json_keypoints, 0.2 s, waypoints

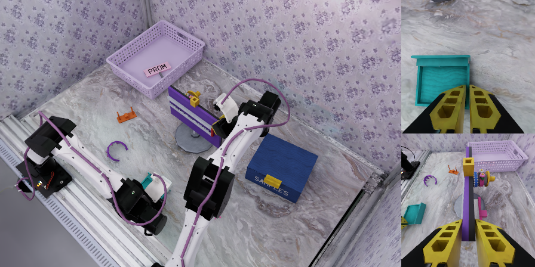R 443 -89 177, -1 78 -62, 100 0 -1, 18. L 167 -76 21, 56 10 -82, 9 -99 -6, 4. Camera -68 -481 1057, 42 38 -82, 67 -74 -1
{"right": {"points": [443.8, -183.3, 251.1, 424.0, -89.2, 176.8, 462.1, -89.3, 176.4]}, "left": {"points": [99.6, -87.7, 119.1, 168.1, -87.7, 19.9, 166.0, -64.3, 21.2]}}

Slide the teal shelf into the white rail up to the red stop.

{"right": {"points": [444.1, -183.0, 251.7, 425.2, -88.8, 177.4, 462.9, -89.0, 177.1]}, "left": {"points": [96.2, -89.2, 150.8, 164.6, -89.5, 51.7, 162.9, -69.6, 52.5]}}
